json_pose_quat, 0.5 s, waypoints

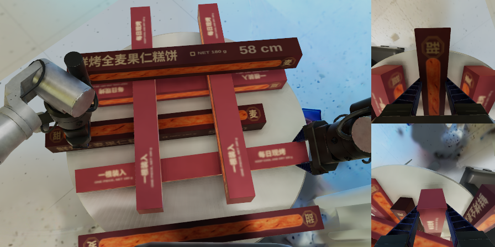R 379 -317 68, 13 21 -97, -98 -12 -16, 56. L 440 246 43, -1 12 -99, 99 12 0, 53. Camera 146 -4 901, 36 -2 -93, -1 -100 2
{"right": {"position": [0.379, -0.317, 0.068], "rotation": [0.124, -0.749, 0.651, 0.021], "gripper": 0.056}, "left": {"position": [0.440, 0.246, 0.043], "rotation": [0.043, -0.663, -0.746, -0.039], "gripper": 0.053}}

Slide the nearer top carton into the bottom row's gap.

{"right": {"rotation": [0.123, -0.749, 0.651, 0.021], "gripper": 0.050}, "left": {"position": [0.446, 0.190, 0.043], "rotation": [0.043, -0.665, -0.745, -0.038], "gripper": 0.047}}
